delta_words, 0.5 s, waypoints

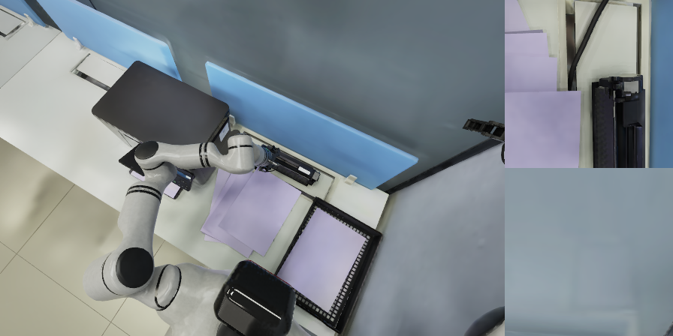R 428 399 212, 22 78 58, 93 1 -37, 62. L 77 826 328, 32 90 30, 45 -42 78, 35. Camera 1003, 0 94 34, 100 0 0

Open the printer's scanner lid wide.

L left 130 up 75 near 17 cw 3 tipright 8 close 35
